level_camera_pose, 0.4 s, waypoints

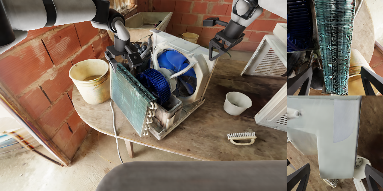R 291 295 522, -13 97 19, 75 -2 66, 80. L -95 335 497, -12 99 2, -82 -9 -57, 71. Base. Camera 612, -2 71 70, 100 2 0
R573574380487597519575498566080 L476584374488599502418491443071 B500500500

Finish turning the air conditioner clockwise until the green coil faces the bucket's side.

R572579382487597520575497565081 L476591374488599503418492444072
